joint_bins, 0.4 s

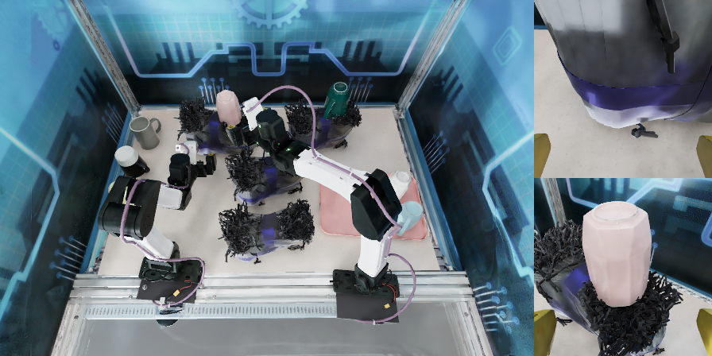R joints 48 107 86 4 10 0, 414 99 262, 76 57 -31, 61 -79 5, 92. L joints -5 90 22 45 -4 -6, 390 282 85, 92 -1 -39, 2 -100 6, 93. Camera -197 -9 963, 50 3 -86, 7 -100 0

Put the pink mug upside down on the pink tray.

128 128 128 129 127 127 255 128 128 128 128 128 128 255
